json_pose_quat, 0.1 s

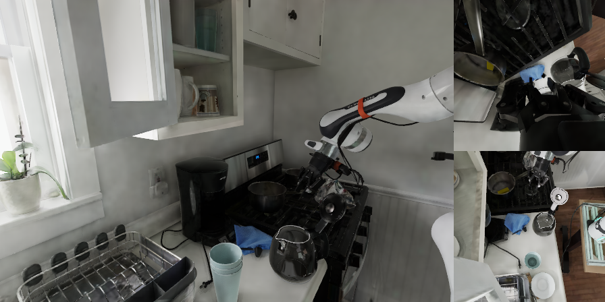R 501 -160 200, 29 44 -85, -86 51 -3, 45. Camera 86 616 566, 72 -65 -22, -67 -74 -2
{"arm": {"position": [0.501, -0.160, 0.200], "rotation": [0.243, -0.479, 0.835, 0.122], "gripper": 0.045}}

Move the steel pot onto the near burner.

{"arm": {"position": [0.563, -0.179, 0.193], "rotation": [0.137, -0.493, 0.859, 0.036], "gripper": 0.044}}
